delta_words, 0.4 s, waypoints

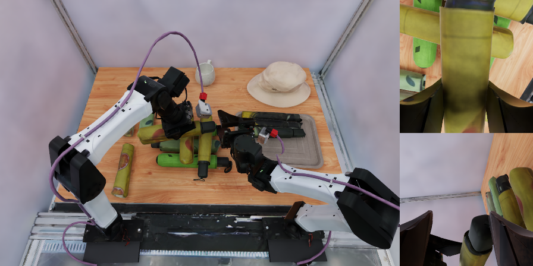R 65 649 429, -13 14 98, 2 99 -14, 70. L -89 671 403, 33 94 12, 21 5 -98, 43. Camera 859, -1 86 51, 100 2 0

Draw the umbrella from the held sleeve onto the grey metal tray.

R left 1 up 3 away 1 cw 1 open 1 L right 3 up 20 near 1 tipaway 2 tipright 3 close 19
